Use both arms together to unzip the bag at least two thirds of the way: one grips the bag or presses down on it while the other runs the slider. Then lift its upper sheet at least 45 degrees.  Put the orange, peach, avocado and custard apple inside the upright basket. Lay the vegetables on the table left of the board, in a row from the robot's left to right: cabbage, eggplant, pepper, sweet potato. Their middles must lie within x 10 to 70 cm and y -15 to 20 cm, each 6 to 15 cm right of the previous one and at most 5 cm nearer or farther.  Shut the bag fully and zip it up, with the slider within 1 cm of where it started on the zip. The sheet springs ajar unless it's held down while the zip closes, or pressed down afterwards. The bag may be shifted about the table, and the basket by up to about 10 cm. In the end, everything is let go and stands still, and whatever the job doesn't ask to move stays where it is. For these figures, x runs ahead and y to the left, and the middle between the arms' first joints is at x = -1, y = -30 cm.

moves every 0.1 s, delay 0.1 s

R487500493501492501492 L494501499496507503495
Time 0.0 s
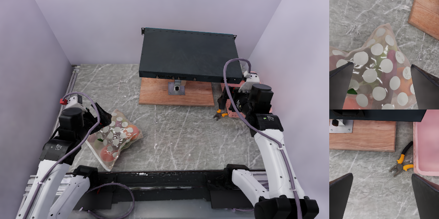C559 R576658359491550586599511504088 L435668338504555583588458523088

R475500487502483502492 L487502498493514506495
R456500476503470503482 L478503496487525510489
R442498469504460504487 L476498495486535513493
R431497464505453505479 L479494494485545514488
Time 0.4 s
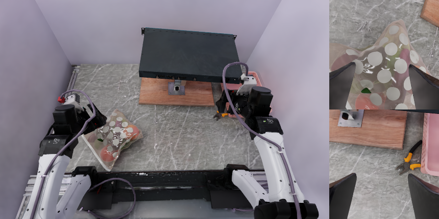C559 R570658355479549585598513517073 L428671338505565576591465524080

R427498461505450505487 L482496491484551514492
R423500460505449505479 L483500488483553514487
R420500460506449506487 L481502486484553513492
R414501463506449506480 L479509485484552513487
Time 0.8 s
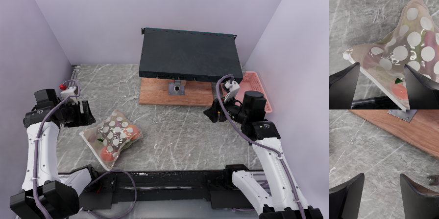C559 R553658347446545572583516553054 L419672339519580557597477499068

R411502469507451507488 L476517483483551513492
R406501478508454507482 L474524483482549513487
R405503485508457507490 L471528483482547514492
R404500492509461508486 L471524485484540513491
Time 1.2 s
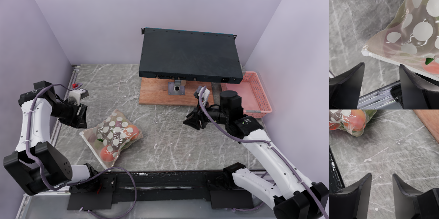C559 R523663335414541531542520589028 L410679338529592526588485455051

R403494498511464510492 L473518487487535511500
R401481504514466514487 L482507490492524508500
R399479505514466515492 L489498493496516505500
R401482503512467514491 L495494494498509502500
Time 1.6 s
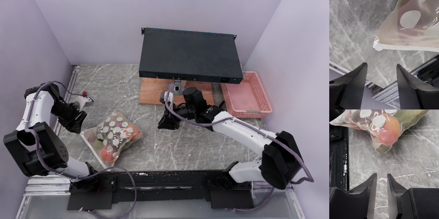C559 R494670333408539498507521597013 L403687336524597506573486433045

R404486500510467513500 L499493495498506500500
R419488496508470512491 L501493495498504499500
R434489494507474511495 L502493495498503499500
R463489493505482508500 L502494495
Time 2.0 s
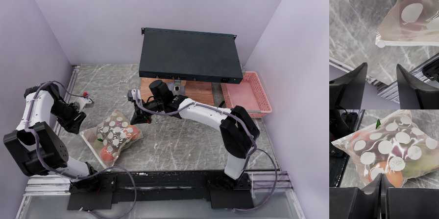C559 R465671335409532474478514596000 L402687336522597505570487430045

R483488493503488505500 L502497496
R496488493501492504500 L501499497
R498488495501494503500
R498489496501496503500
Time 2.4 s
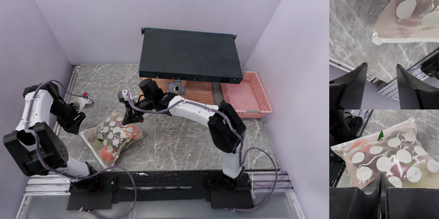C559 R459671334411530466468511594000 L403685334523597503568486429045

R498490497501496503500
R498492498501497502500
R499494498
R499498499
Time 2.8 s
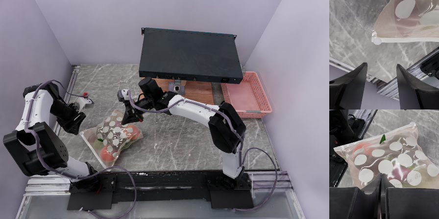C559 R459669333411529464465509593000 L403685334523597502568485428045

hold
R500502500
R500502500
hold
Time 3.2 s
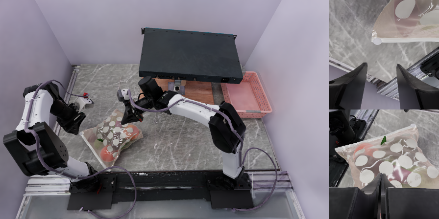C559 R459668333412528463464509593000 L403685334523597502568485428045

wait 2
R494511499 L498513500499499503500
R488522498 L495527499496499505500
R486529497 L495538498495499506495
R487532498 L496544495493499507495
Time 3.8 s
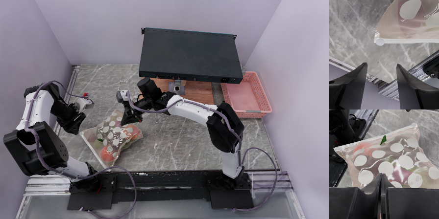C559 R457671332412529462463509592000 L402688334521598502569486429045

R493527500 L497538498495499506493
R497522502500503500500 L498531501498499505500
R499515503500503500500 L499521502500499503500
R501514502499503499500 L501513500
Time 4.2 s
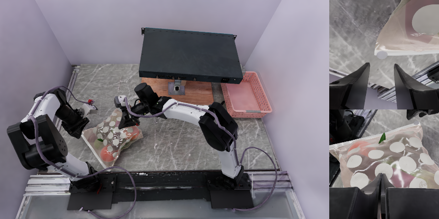C559 R454677332412528461461508592000 L400699334518598497570485430038

R502514501498503498500 L502508499
R503514500498503497500 L503506497
R503514500498503497500 L503506496
R503514500497503496500 L504505495
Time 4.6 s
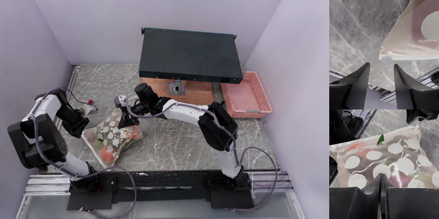C559 R453677332412526461462506592000 L400700335517599498570487430037

R503513500497503496500 L504504495
R504513500497503496500 L503502497
R504513500498502495500 L502501499
R504512499498502495500
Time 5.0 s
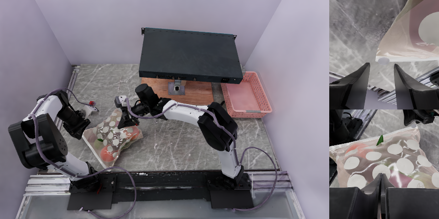C559 R453677332411525462462506592000 L400701334516599497570486430037

R504511499498502495500
R504511499498502495500
R504511499498502495500
R504510499498502495500
R504510499498502495500
R504510499498502495500
R504510500498502496500
R504510499498502496500
R504510500498502496500
R503509499498501495500
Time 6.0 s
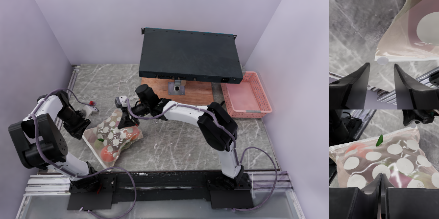C559 R453677332411525462462506592000 L401701334516599496570486430037

R503508500498501495500
R503508500498501495500
R503508500498501495500
R503508500498501496500
R503508500498501496500
R503508499498501496500
R503508500498501496500
R503508500498501496500
R503507499498501496500
R503507499498501496500
R503507499498501496500
R503507500498501496500
R503507500498501496500
R503507500498501496500 L500500500500500500463
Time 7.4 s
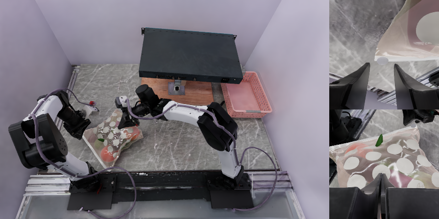C559 R453678332411525462463506593000 L401701334516599497570486430037

R503507500498501496500 L500500500500500501463
R503507499498501496500 L500500500500500501475
R503507499498501496500 L499500500500500501487
R503507499498501496500 L499500500500500501487
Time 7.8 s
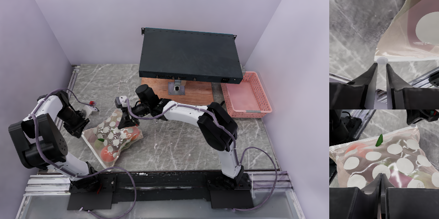C559 R453678332411525462463506593000 L401701334516599497570486430014

R503507500498501496500 L499500500500500501487
R503507500498501496500 L508498490
R503507499498501496500 L517496480
R503507499498501496500 L527494471
R503507499498501496500 L531493467
R503507500498501496500 L532493466
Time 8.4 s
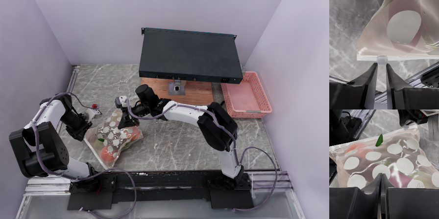C559 R453678332411525462463506593000 L406700328516599497570487430014

R503507500498501497500 L533493466
R502507500499501497500 L534493465
R502507500499501497500 L534493465498497499490
R502507500499501497500 L534493465498497499490
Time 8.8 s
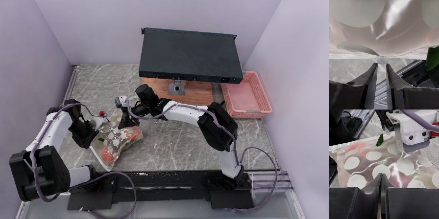C559 R454678332411525462463507593000 L417698318515599498569488429014

R502507500499501497500 L534493465498497499490
R502507500499501497500 L534493466498497499490
R502507500499501497500 L534493467499496498490
R502507499499501497500 L527494474499495498490
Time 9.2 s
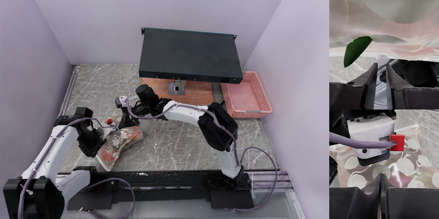C559 R454678332411526463463507593000 L427696307514599498568489428014

R502507500499501497500 L522495480498495498490
R502507500 L513497489498495499490
R502507499 L507498495498495499490
R502507499 L504499499498495499490
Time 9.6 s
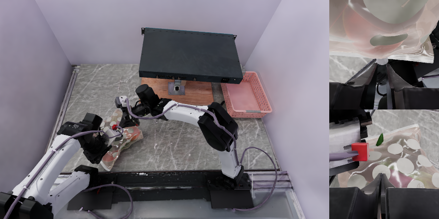C559 R454678332411526463463507593000 L433695301514599498568488428014

R502507499 L503499500499496499490
R502507499 L503499501499497499490
R502507499 L503499501499497499490
R502507499 L502499501499497499490
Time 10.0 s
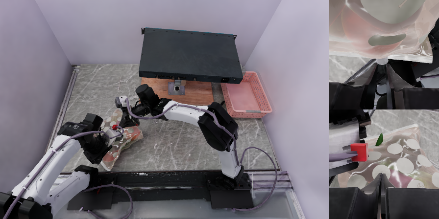C559 R454678332411526463464507593000 L433695301515599498569488429014

R502507499 L502499501
R502507499 L501499501
R502507499 L501499502
R502507499498500497500 L501499502
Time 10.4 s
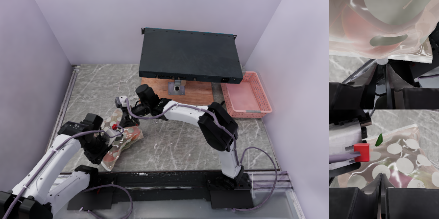C559 R454678332411526463464507593000 L433695301515599497571487430014

R502507499 L501499502
R502507499 L500499502
R502507499 L500499502
R502507499 L500499502501500500523
R502507499 L500499501501500500523
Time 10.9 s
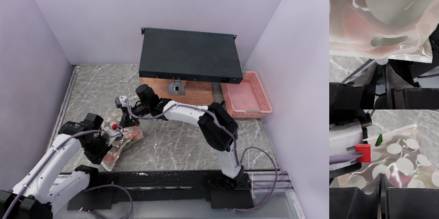C559 R454678332411526463463507593000 L433695301515599496571486431014

R502507499 L500499501501500500520
R502507499
R502507499
R502507499
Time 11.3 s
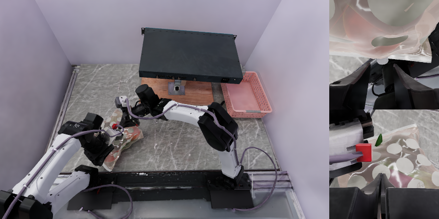C559 R454678332411526463463507593000 L434695301516599497571486431036

R502507499
R502507499
R502507499
R502507499 L498484499
R502507499 L497467498
R502507499 L496455501500494500500
R502507499 L494452498498488499500
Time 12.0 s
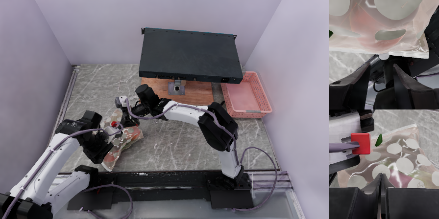C559 R454678332411526463463507593000 L434689303517599501571488431036

R502493499 L493464500495477498500
R502478499 L494474503492468497500
R502463499 L495482514491462496509
R501448499 L496484523491458495509
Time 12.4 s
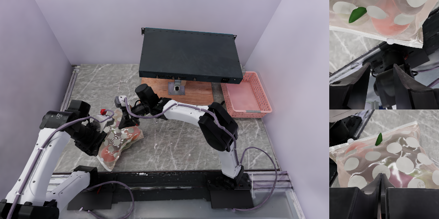C559 R454678332412529463465510593000 L431677307518598507585488448036

R501442494511504503500 L494484536492456495519
R500434490524508508500 L493485545492454495512
R501434480538511512514 L491489554494453496521
R500435472548512514507 L489492560495452496513
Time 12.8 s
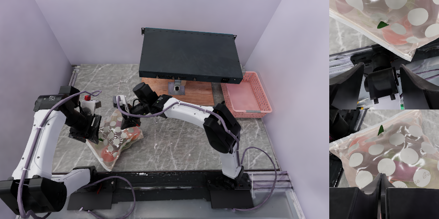C559 R457676330414541471473512596000 L428672317518598507598483489057

R499446469553511513509 L486499568498451499524
R495455471555511513500 L483504573499451501516
R495465472554510512511 L481520575498451506517
R496470471553510511508 L478533576496452509507
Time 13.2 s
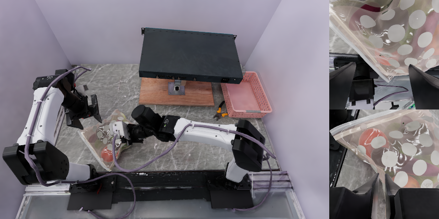C559 R462675313416553494477474594010 L425671336516598510593481533083

R497470469553508513514 L479550566492456512500
R497468465552507515509 L482560557489461514500
R502468462551506517515 L490565534492473512500
R505468460549505518510 L498564516497484509500
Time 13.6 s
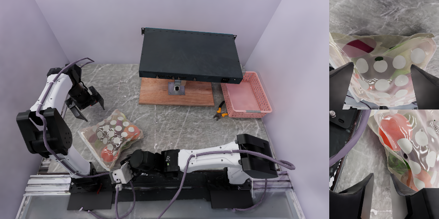C559 R467685298421559516470440574025 L420683352507600505576492565088

R508468462546506519509 L504556500501491507500
R510473463543507520500 L508551492501495505500
R501473477535510521500 L511533489503496504500
R493471488527512523500 L513518488504496504500
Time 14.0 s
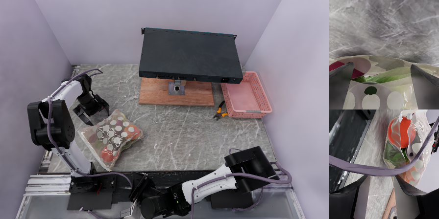C559 R475692280420545540464411529036 L422702353501600499567500574088

R485461498514511525500 L512506483504493504500
R484456502504508524500 L512500476502490503500
R485455499498504522500 L512499472501489503500
R485459496495502520500 L513501470499488502500
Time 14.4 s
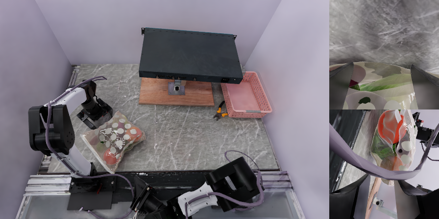C559 R476693280422531554469405509036 L426705350500600504564497577088

R485464495494500518500 L510503476498491502500
R485467494493500517500 L506503484498494502500
R486469494493499516500 L492497497498497502500
R487472494493499515500 L480490506498498502500
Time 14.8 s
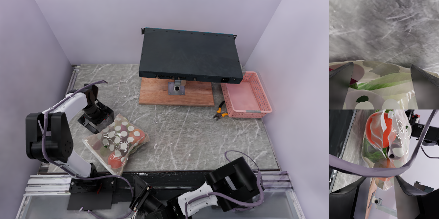C559 R475690280421526556474404508036 L429704345499600505557497582088

R489475495494499513500 L477469508498499502500
R491481495495499510500 L476451509497500502500
R495490497497499506500 L479449501501511502500
R497498498 L481454493503521502500
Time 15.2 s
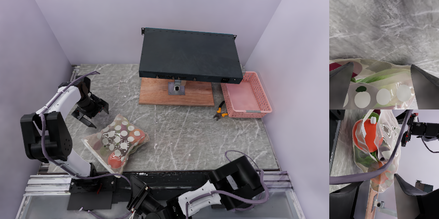C559 R473684279419520555484402512036 L424696351498600509553493584088

R499502499 L474468488507531503481
R500504499 L467471491512538504481
R500504499 L458472500517544508467
R500504500 L454474506520549512481
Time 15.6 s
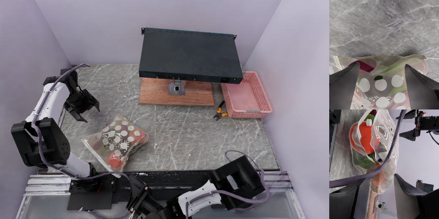C559 R472682279418518554488402513036 L415683351500598517571488569068

R500505500 L453475512523550517480
R500504500 L454475517525550521492
R501504499 L461478517522544521494
R501504500 L468483515518538519500
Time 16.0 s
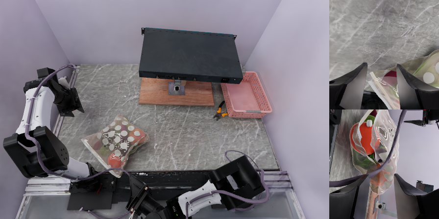C559 R472682279418518554487402514036 L401677352499593536593488534045

R501504500 L481492511512527514500
R501504501 L489498508507518509500
R501504501 L496500505505511505500
R501504501 L498500503504507503500
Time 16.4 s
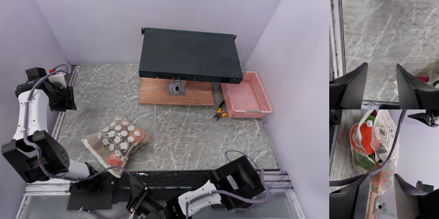C559 R472682278417518554487402514036 L395673355499589545599497510044

R501504501 L499500502503504502500
R501504500 L499501502503503502500
R501503500 L499500501502502502500
R501503500
